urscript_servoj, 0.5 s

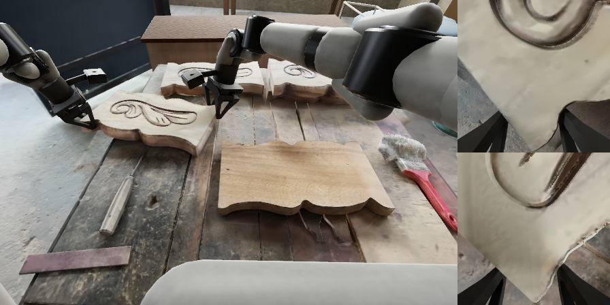R joints -74 -8 -60 -35 0 -2 -81, 584 100 31, -16 26 -95, 85 53 1, 46. L joints -78 51 -84 -49 38 17 -63, 539 437 23, 17 -20 -97, -78 -63 0, 45. Torso joints 479. Base. Camera 63 57 407, 69 1 -72, 2 -100 1
servoj([-1.2940, -0.1406, -1.0551, -0.6158, -0.0003, -0.0427, -1.4118]) # right
rq_move(124) # right
servoj([-1.3698, 0.8934, -1.4691, -0.8555, 0.6716, 0.2895, -1.0926]) # left
rq_move(128) # left
set_torso([0.479])
set_base([0.000, 0.000, 0.0000])

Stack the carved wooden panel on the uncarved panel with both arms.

servoj([-1.3933, -0.0617, -1.1080, -0.7200, 0.1218, 0.0094, -1.4618]) # right
rq_move(247) # right
servoj([-1.4992, 0.9439, -1.5360, -0.9654, 0.6962, 0.3950, -1.1287]) # left
rq_move(255) # left
set_base([0.000, 0.000, -0.0013])
